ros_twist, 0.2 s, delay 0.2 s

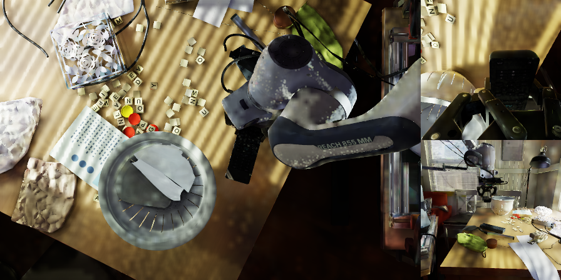R 446 27 179, 12 32 -94, -96 27 -3, 55. Camera 533 94 1313, 0 -4 -100, -100 -1 0

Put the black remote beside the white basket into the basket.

twist: {linear: {x: 0.065, y: 0.044, z: 0.053}, angular: {x: -0.01, y: 0.01, z: 0.00}}
gripper: {position: 0.015}
